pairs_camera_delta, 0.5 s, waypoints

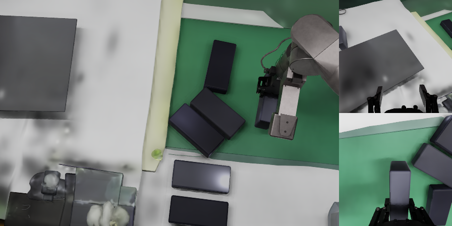R 240 -43 950, -1 28 96, -97 -22 5, 34. L -390 -5 766, 40 -49 77, 87 46 -17, 70. Camera 995, 0 -31 -95

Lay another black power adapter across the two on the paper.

R: position x=-26 y=+39 z=-35 rotation rx=+0.6 ry=-8.6 rz=+1.4 grip=-34
